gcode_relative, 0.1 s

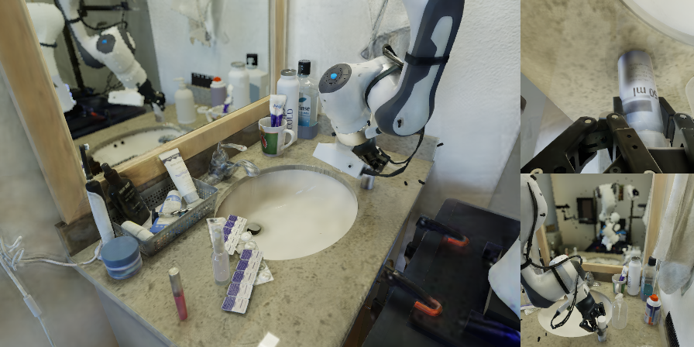R 379 -212 58, -12 -56 -82, 97 -22 1, 36. Camera 127 571 511, 54 -66 -52, -78 -63 -1

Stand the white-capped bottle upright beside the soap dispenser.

G91 G1 X2.1 Y-1.6 Z0.9 A-0.3 B0.0 C0.1 S0.0
